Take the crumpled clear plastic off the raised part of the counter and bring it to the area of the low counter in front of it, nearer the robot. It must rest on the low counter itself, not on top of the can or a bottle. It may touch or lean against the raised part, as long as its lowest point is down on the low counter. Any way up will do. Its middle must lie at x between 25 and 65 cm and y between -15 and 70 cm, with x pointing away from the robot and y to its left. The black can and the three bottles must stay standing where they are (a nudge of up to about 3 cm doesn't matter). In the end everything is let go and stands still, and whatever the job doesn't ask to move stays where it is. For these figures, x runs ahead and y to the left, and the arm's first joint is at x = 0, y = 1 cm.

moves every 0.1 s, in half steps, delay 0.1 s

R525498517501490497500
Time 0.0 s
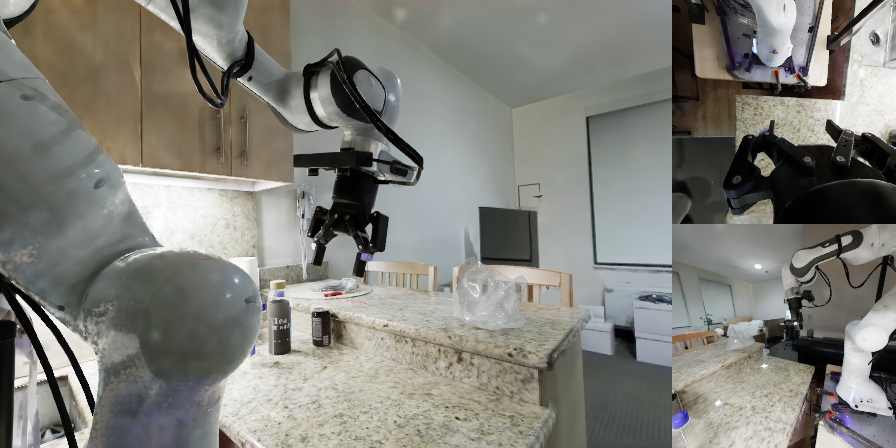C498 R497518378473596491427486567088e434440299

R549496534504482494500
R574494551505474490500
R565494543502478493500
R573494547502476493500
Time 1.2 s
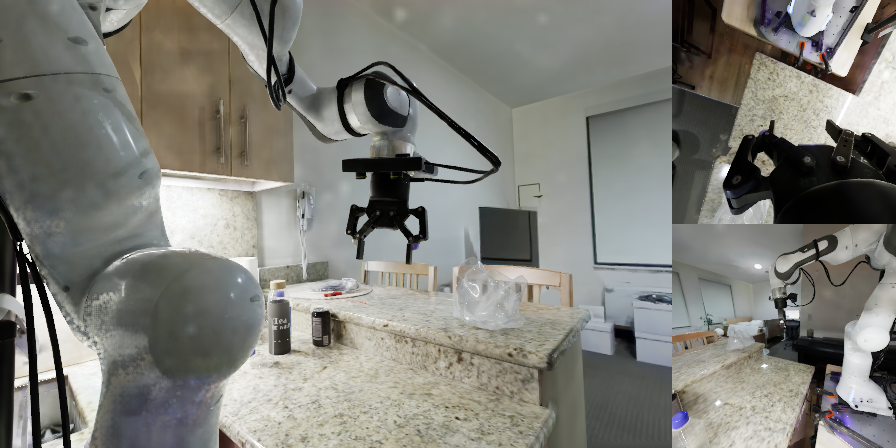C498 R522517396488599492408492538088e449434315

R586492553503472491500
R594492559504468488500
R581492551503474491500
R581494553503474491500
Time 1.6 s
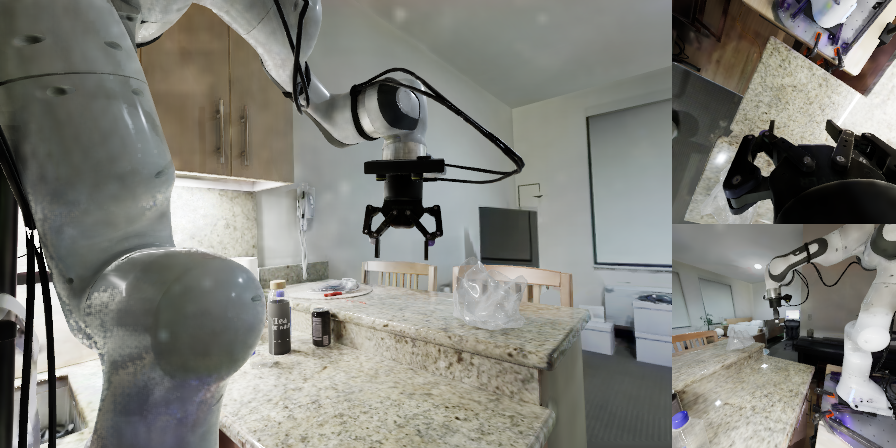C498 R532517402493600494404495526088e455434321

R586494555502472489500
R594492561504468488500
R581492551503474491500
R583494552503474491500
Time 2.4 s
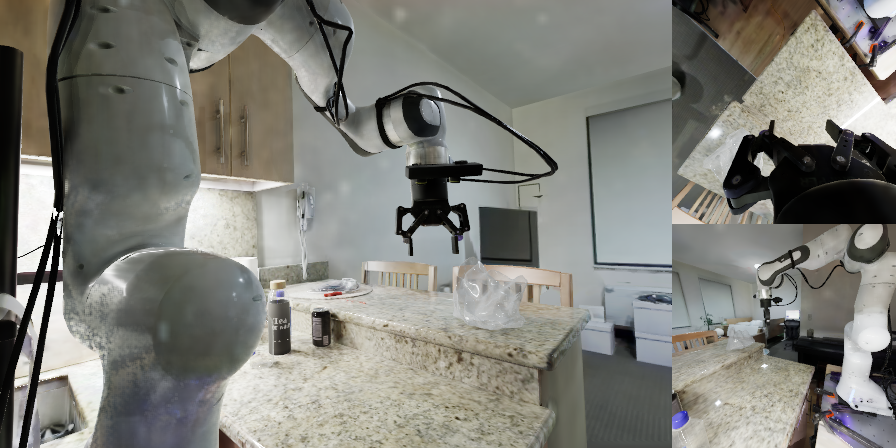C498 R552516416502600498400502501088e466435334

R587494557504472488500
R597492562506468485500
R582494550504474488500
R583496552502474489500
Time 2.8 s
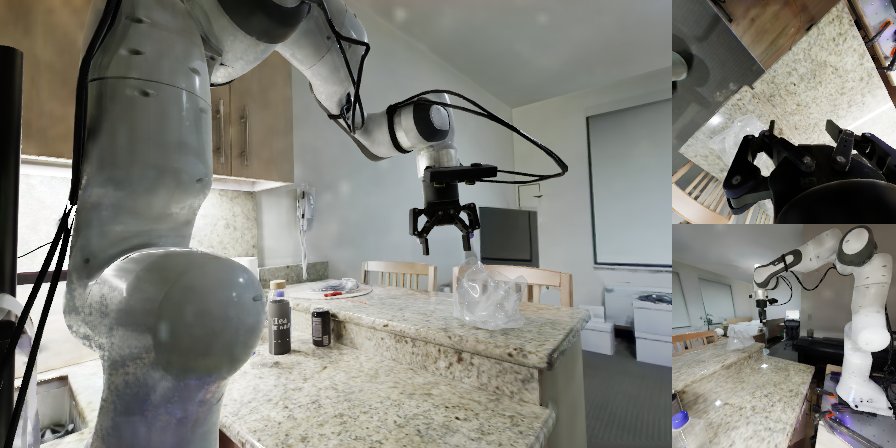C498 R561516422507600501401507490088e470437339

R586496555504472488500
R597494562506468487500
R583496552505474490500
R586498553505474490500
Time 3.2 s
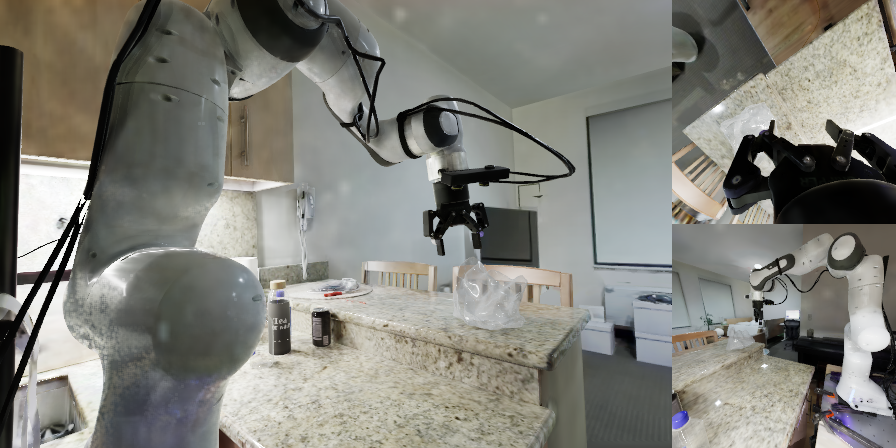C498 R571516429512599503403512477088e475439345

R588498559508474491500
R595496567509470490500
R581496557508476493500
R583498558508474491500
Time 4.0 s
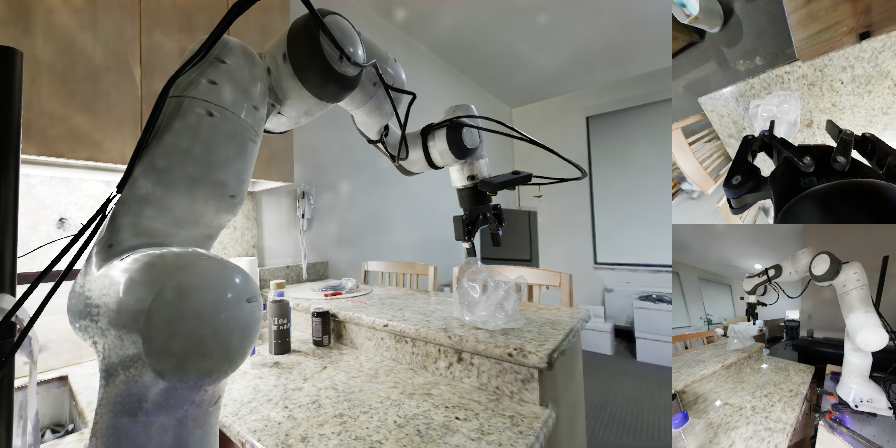C498 R592518442519597511414522453088e488449356

R575500559508476493500
R570498559510476492500
R565498554508480493500
R550496542509486495500
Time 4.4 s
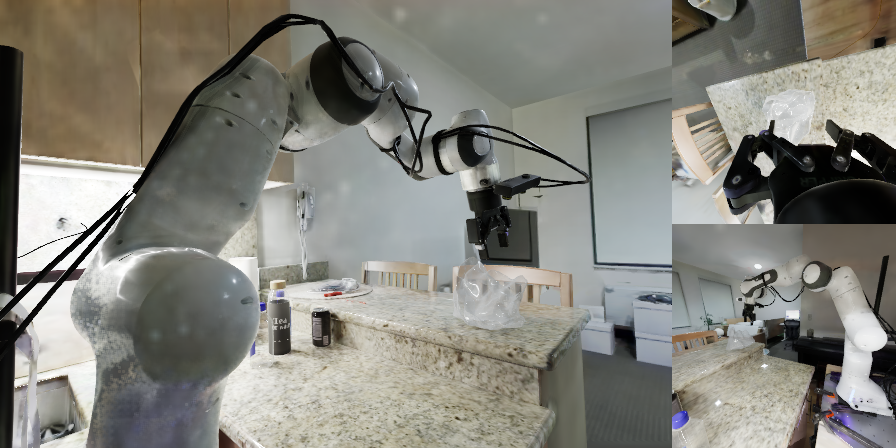C498 R600519448521597515420526445088e493454361

R543494538508490497500
R537492534508494499500
R536492530506494500500
R530494528504496501500
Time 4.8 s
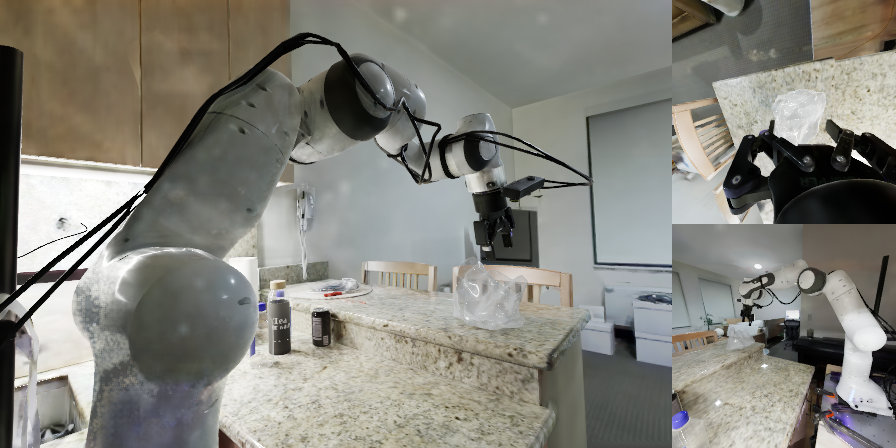C498 R605519451523596517422528444088e497458363

R527496525
R525496523503496503500
R525494523503496503500
R522494520505496503500
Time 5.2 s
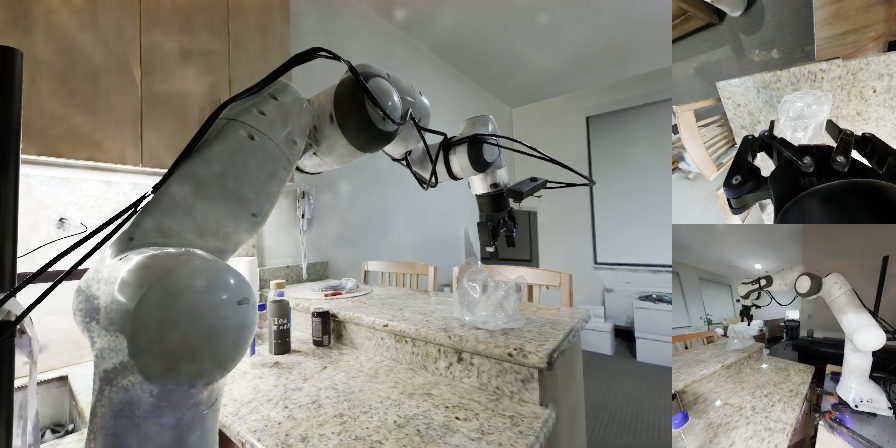C498 R608520453523596517422528444088e500462365

R516494516505496503500
R511494513505496503500
R506492511503496503500
R503490509503496503500
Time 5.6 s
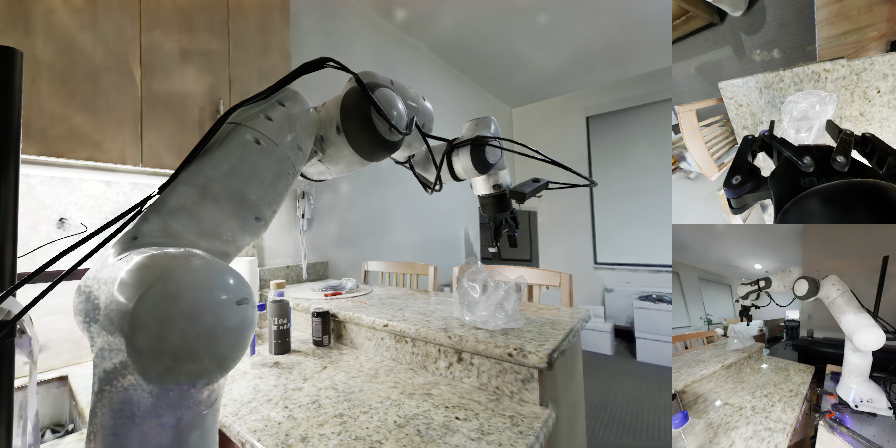C498 R610520454523596517423529444088e502464366

R503490508503496503500
R504494505
R503496503
hold
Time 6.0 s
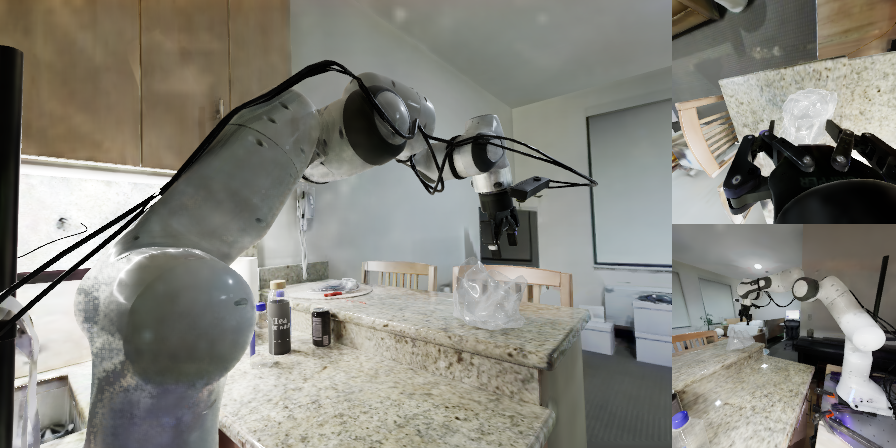C498 R610519455522596519423529443088e502465367

hold
hold
hold
hold
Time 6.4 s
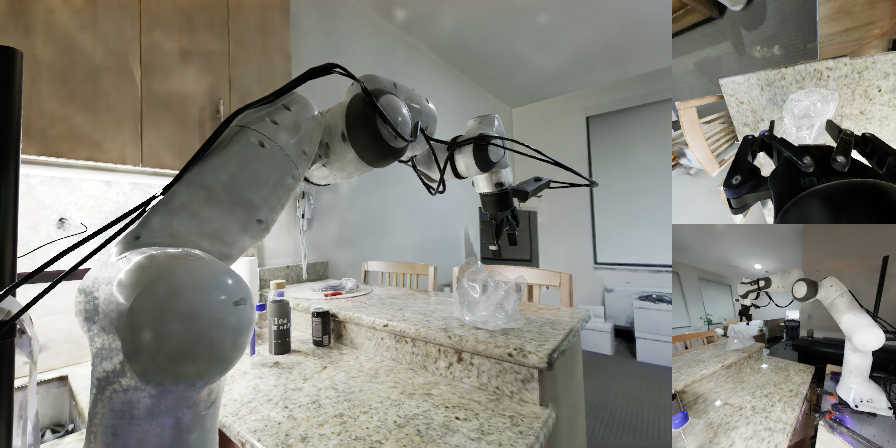C498 R610519456521596519423529443088e503466367

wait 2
R493526511
R484554522
R484562527
R494570525
R503564522
R510556516503504497500
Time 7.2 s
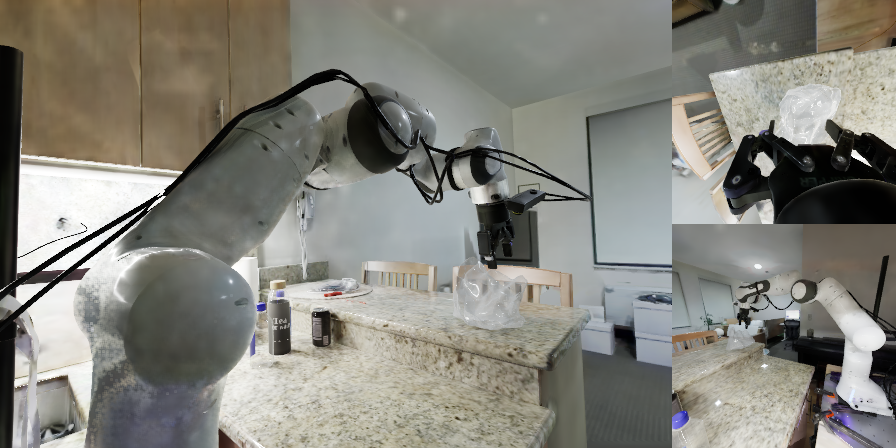C498 R608528459519596518424527441088e503468369

R513548513503506497500
R510532509503506497500
R508524510503506497500
R508520510503506497500
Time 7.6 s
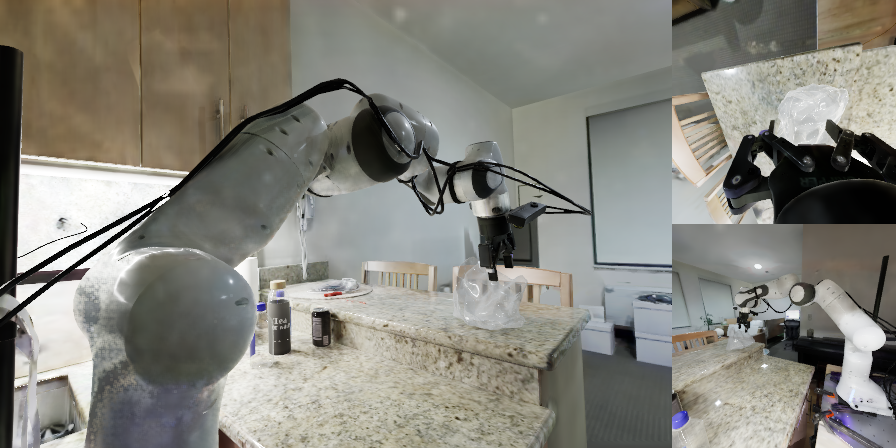C498 R609535460519597518424526441088e505470370

R508518510503506497500
R510520511505504496500
R511520513504504494500
R511522513504504494500
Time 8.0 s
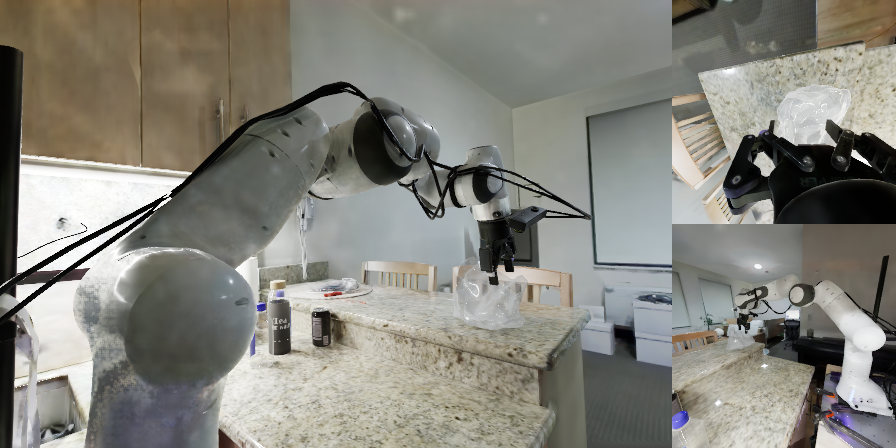C498 R610537460519596518424526441088e505472370

R508520512503504497500
R507514508503504497500
R507508508503504497500
R507502508505504496500
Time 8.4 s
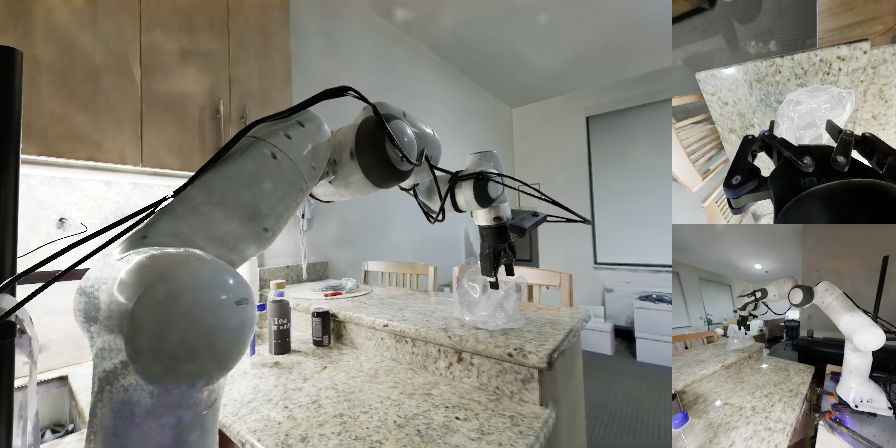C498 R610540461519597518424526441088e505472371

R507500508505504496500
R507500508505504496500
R506500506503504497500
R504502505503504497500
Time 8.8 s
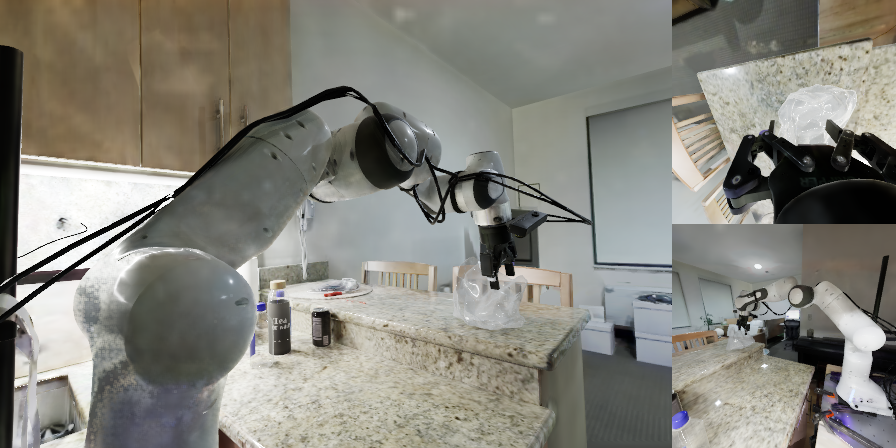C498 R611539461520596519424527441088e506473371

R501504504
hold
R497502499
R497500497
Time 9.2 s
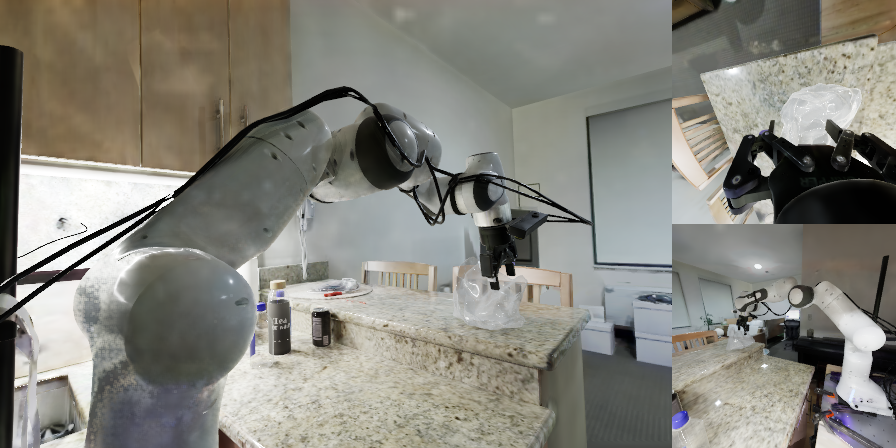C498 R611540462521596520423529443088e506473371

R497498497
R497498497
R497496497
R497496497
R497496497
R497496497
R497496497
R499498496
hold
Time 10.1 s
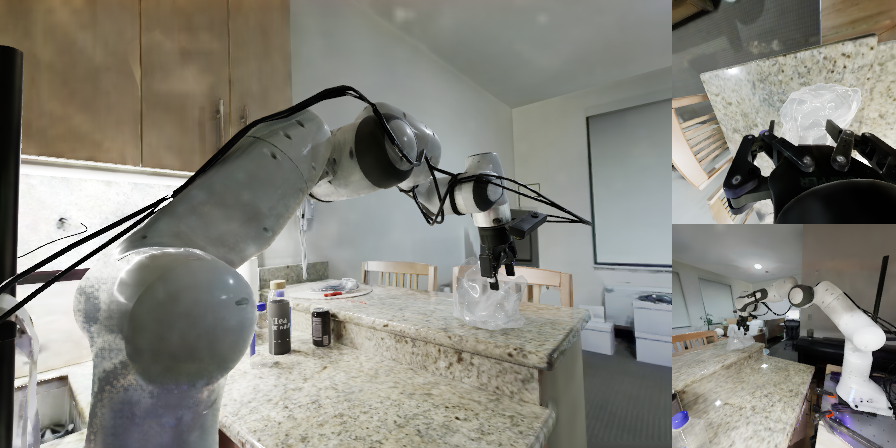C498 R611540462521596520423529443088e505472371

hold
hold
hold
hold
hold
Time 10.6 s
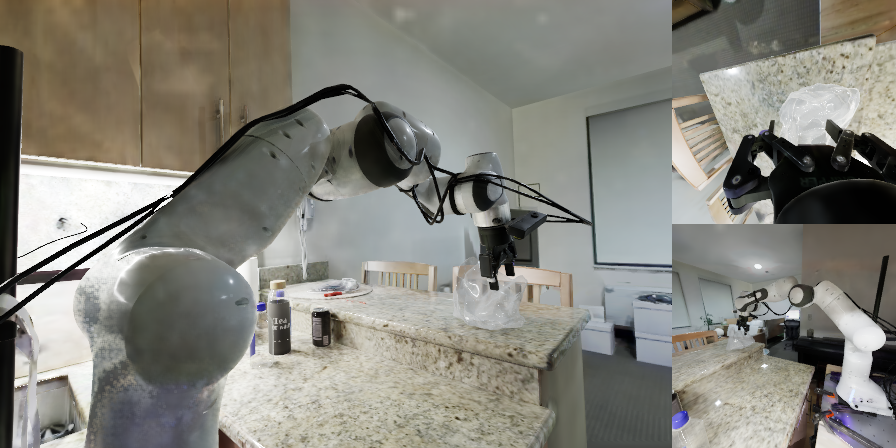C498 R610540462521596519423529443088e505472371

R502500499500500500460
R500500500500500500460
R500500500500500500460
R500500500500500500460
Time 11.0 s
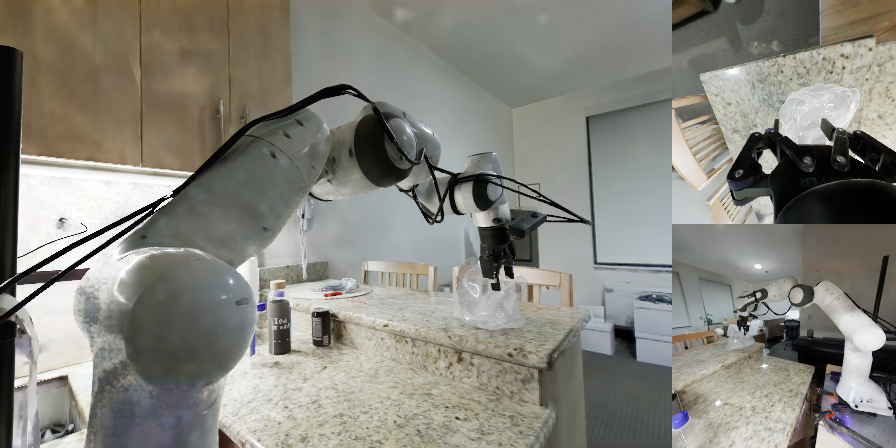C498 R611540462521596519423529443070e505472371

R500500500500500500460
R500500500500500500460
R500500500500500500460
R500500500500500500465
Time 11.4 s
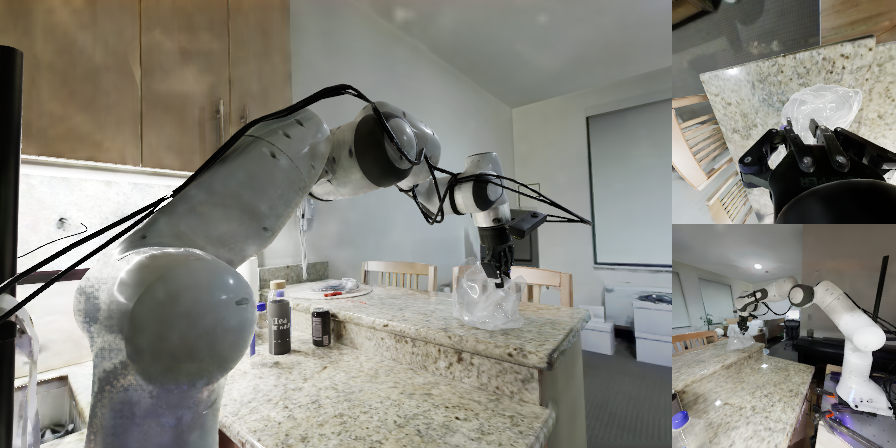C498 R611539462521596519423529443027e505472371

R500502500500500500473
R500506500498500501477
R500508500498500501479
R500508500498500501480
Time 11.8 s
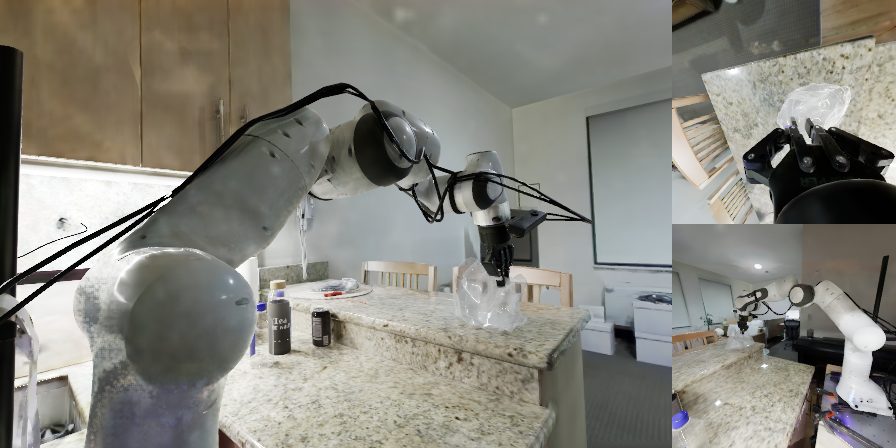C498 R611539462522596519423529443020e505472370

R500506500498500501480
R500506500
R502506499
R502504499
R502504499
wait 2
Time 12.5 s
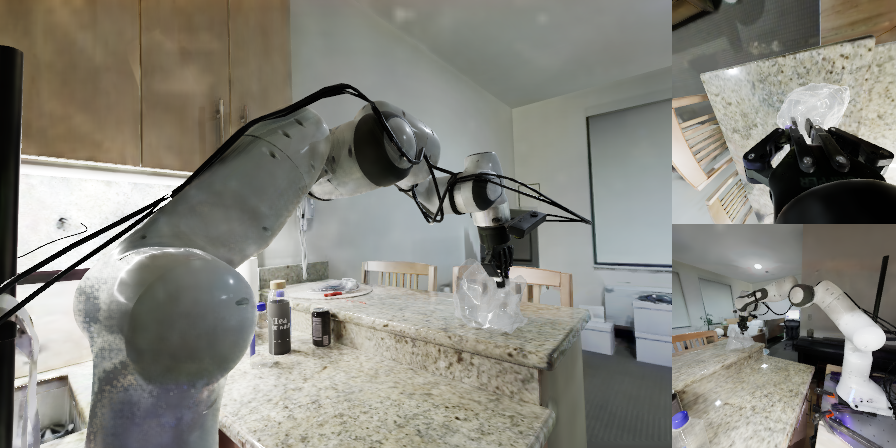C498 R610540462521596519423529443020e505472371

hold
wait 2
R487472492
R473446484499500503490
R449440469497500505490
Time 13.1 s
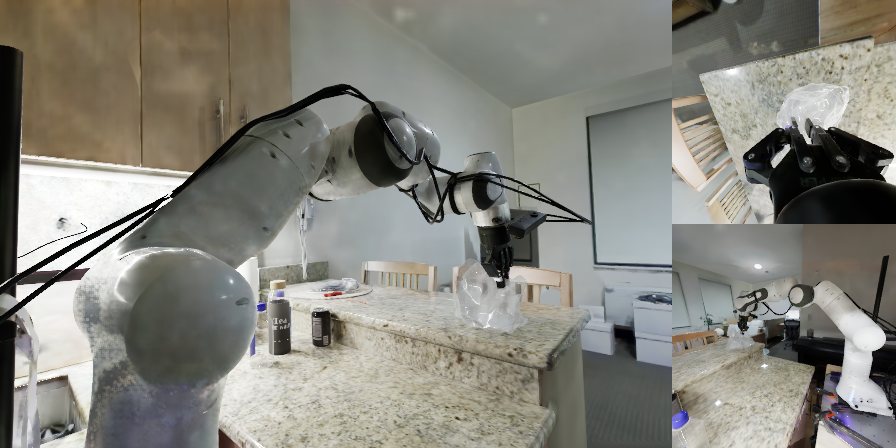C498 R610539461521596518423528442020e505471370

R426438455496500508490
R409444444494502508490
R396456436495500510490
R390466432495500510490
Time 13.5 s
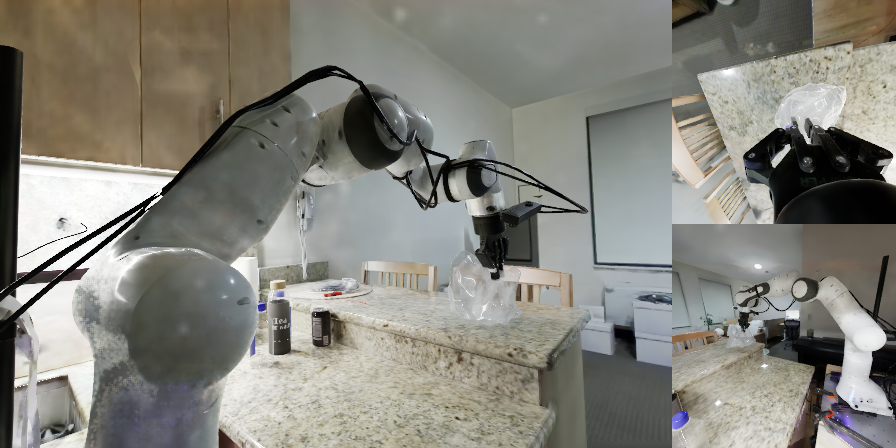C498 R604533458519597516422525442018e501465368

R386474426495500510490
R406480439496500508490
R405488437496500508490
R401492438496500508490
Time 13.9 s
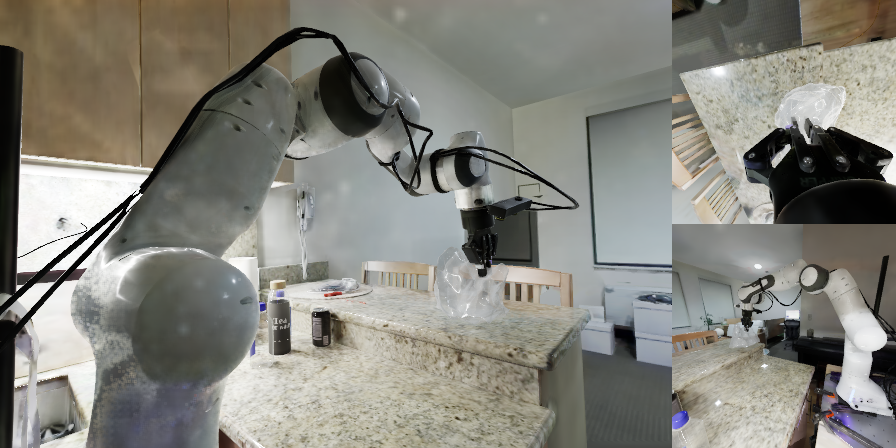C498 R591530449514598512421518442018e493454361

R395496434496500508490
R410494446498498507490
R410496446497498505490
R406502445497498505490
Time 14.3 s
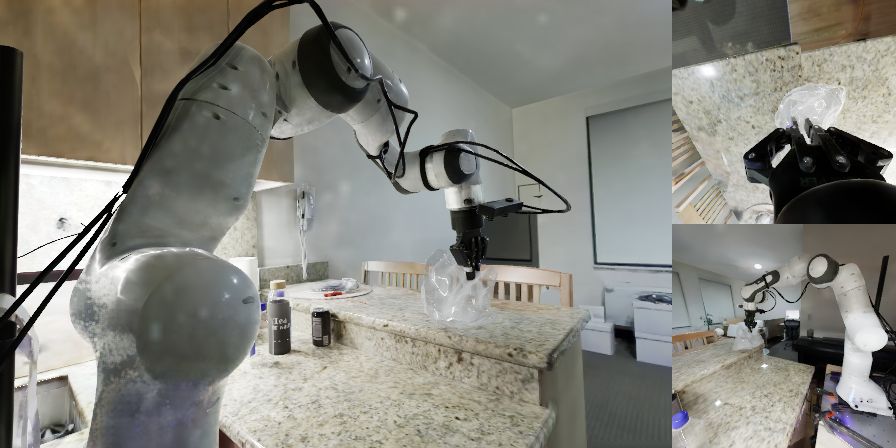C498 R582531443510599509420513441018e487449357

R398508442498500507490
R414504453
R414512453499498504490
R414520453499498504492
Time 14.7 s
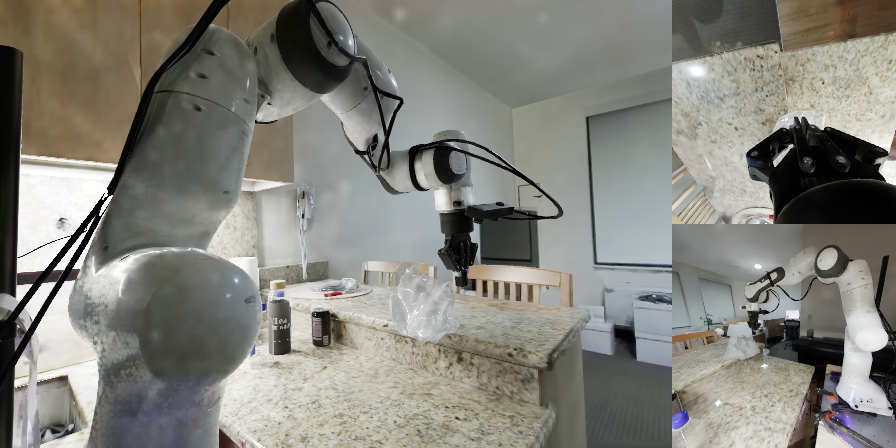C498 R571534436505600505419507441001e482444352

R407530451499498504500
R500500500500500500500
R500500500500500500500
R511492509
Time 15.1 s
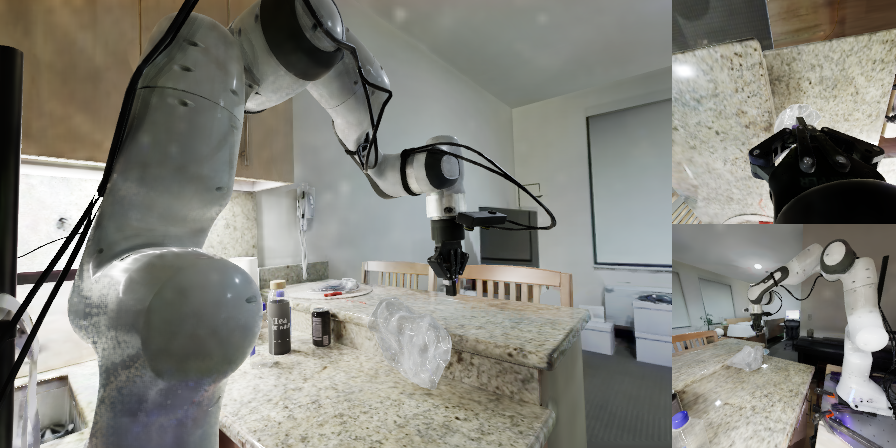C498 R565537432502600503419504441000e479442349

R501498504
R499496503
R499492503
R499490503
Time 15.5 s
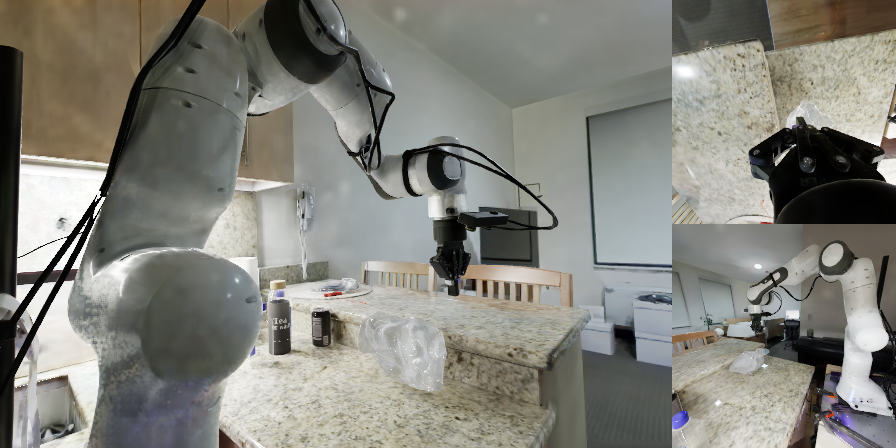C498 R566538432502600503419503441000e480442350

R499490503
R498492501
R496494499
R494496500
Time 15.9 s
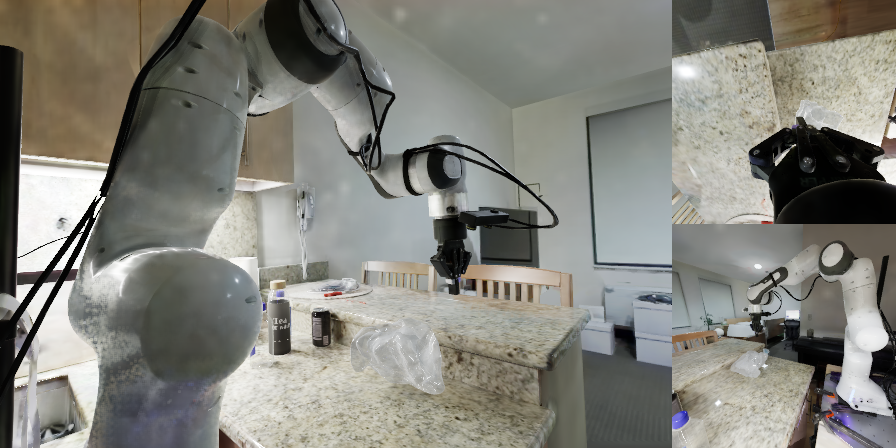C498 R566537433503600503419504441000e480442350

R494496500
R496496499
R497496497
R497496497
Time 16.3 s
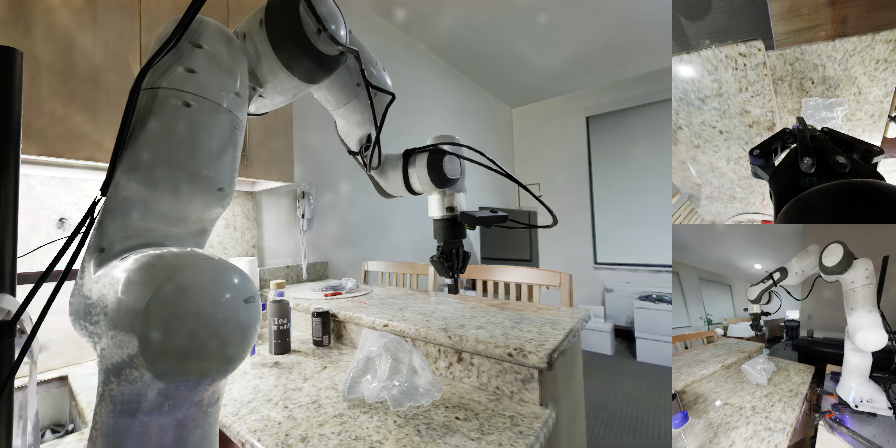C498 R566537433502600503419504441000e480442350

R497498497
hold
hold
R497502499
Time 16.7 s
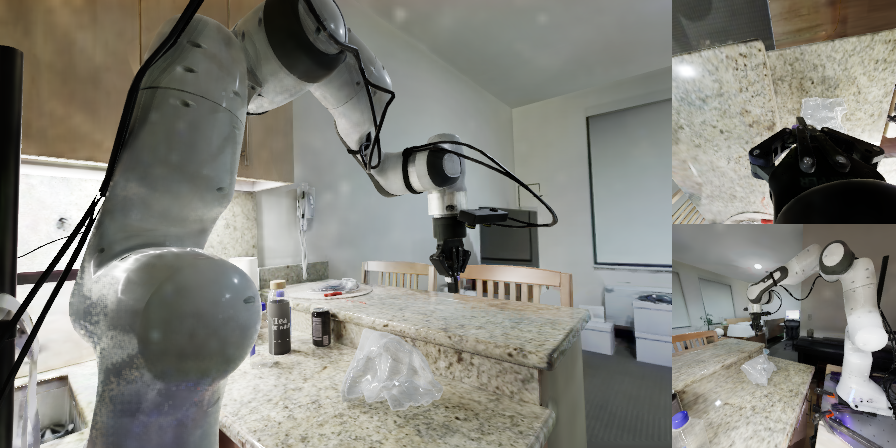C498 R566537433502600503419504441000e480442349

R497504499
R479504475508510512540
R459504453514518523540
R440508436522528533540
R431508426525530536540
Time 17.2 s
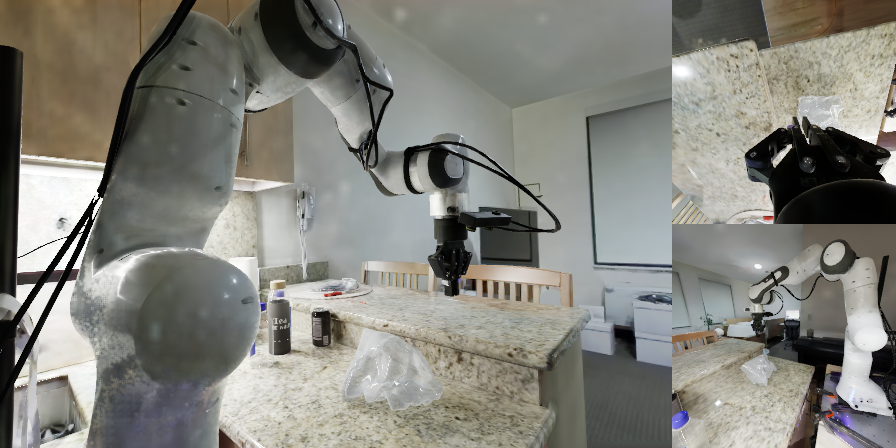C498 R563538429497600506416500446018e479441347

R427514428527530537540
R425522428529530537540
R427532434529532537540
R429542440529532537538
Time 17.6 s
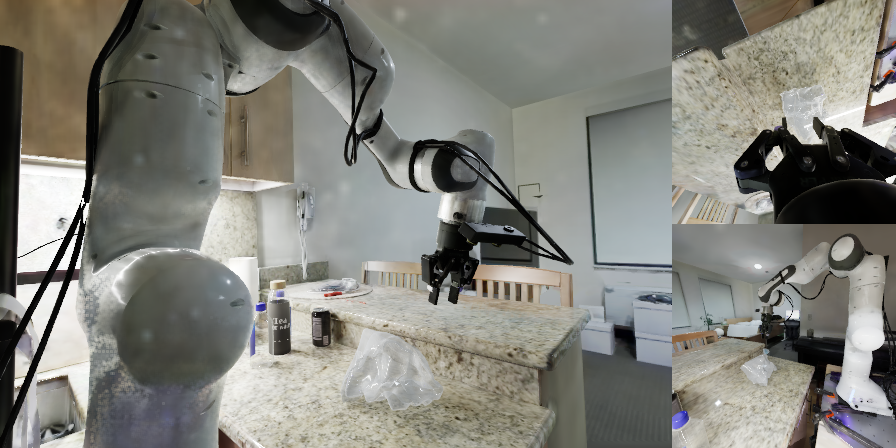C498 R552541417478595521408487462060e474438339

R435550446529532537528
R440558453529532537519
R448564458529532537510
R454568465529532535500
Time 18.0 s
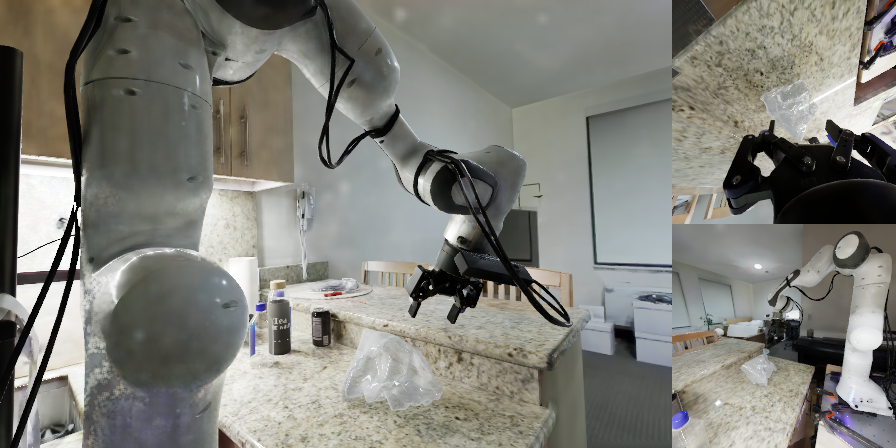C498 R542550409464586537407472475088e473436335

R471548478523524524500
R478548486519520519500
R487546494518516515500
R491548497515514514500
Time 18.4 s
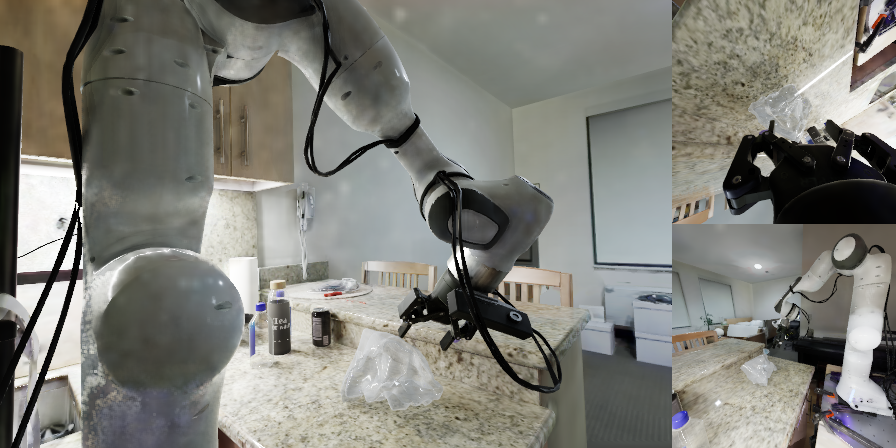C498 R536557405459577549409462483088e474437334

R497544497512512511500
R503540497508508506500
R506536498507506502500
R508532499506504500500
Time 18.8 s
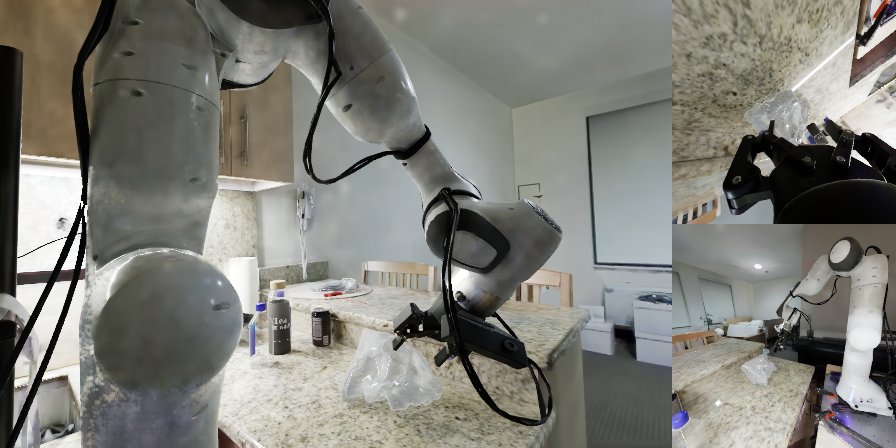C498 R534562404457574552410458485088e476437335

R511530501506504498500
R513530500505504496500
R515530499505504496500
R516530499504504494500
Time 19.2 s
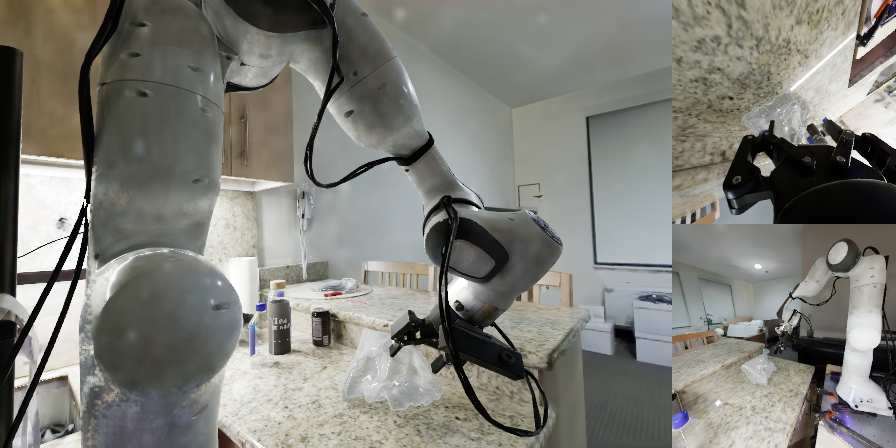C498 R532565404455572553411457484088e478438336

R516530499503504495500
R519524500503506495500
R520520502503506495500
R520516502504504494500
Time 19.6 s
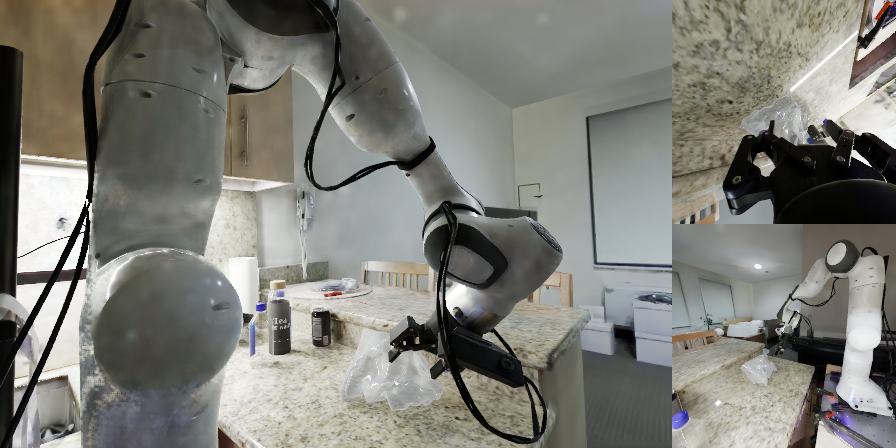C498 R531567403455572553411457484088e478438337

R520514502504504494500
R520514502503504495500
R522514501503504495500
R517512501503504495500
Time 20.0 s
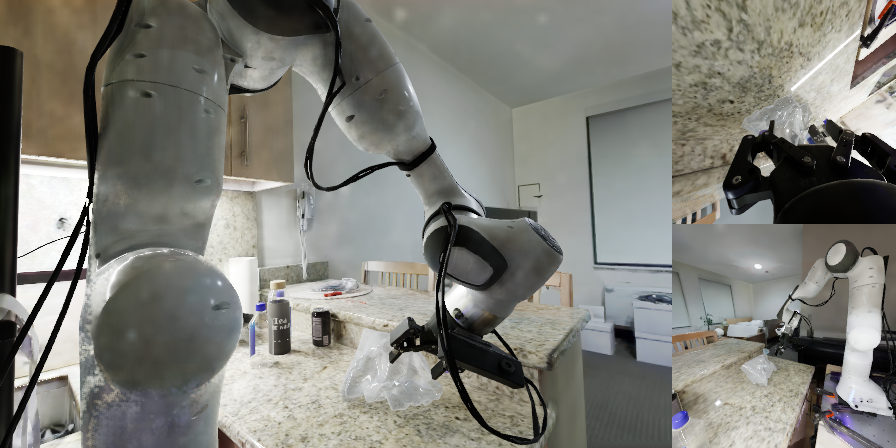C498 R532568403457572554411458485088e479438337

R513510502
R507506502
hold
R499498504
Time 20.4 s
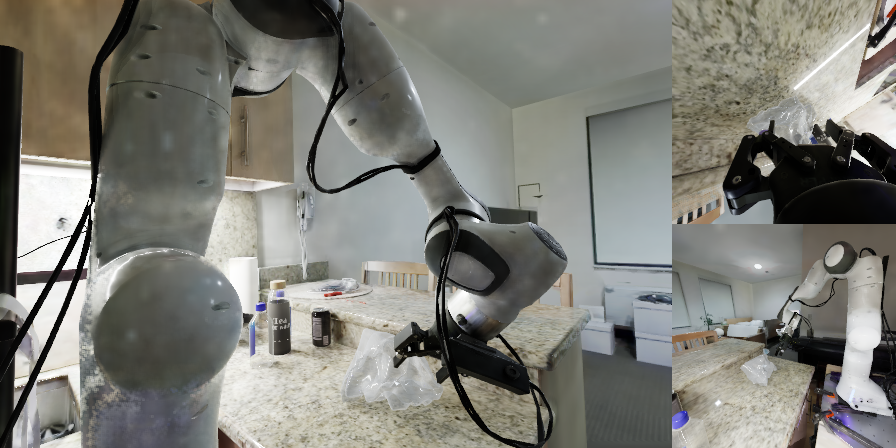C498 R534570403458572555410459485088e480439337

R499496504
R499496504
R501496502
R503496501
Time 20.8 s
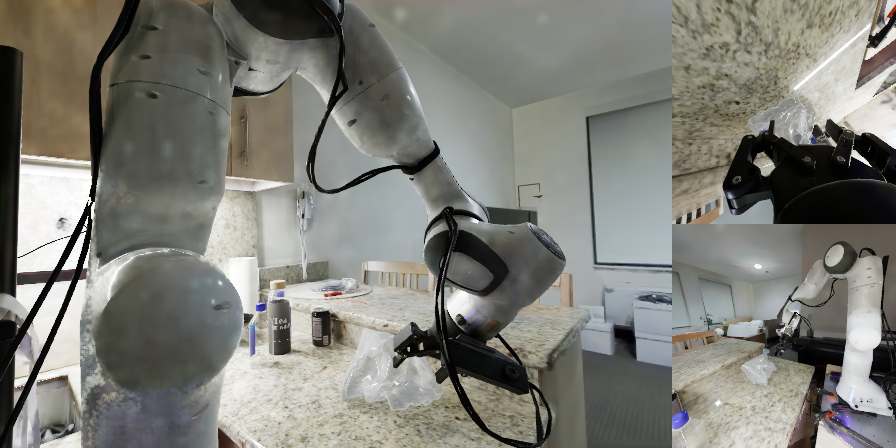C498 R534570403458573555410460485088e480439338

R503496501
hold
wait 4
R488520515
R479544530
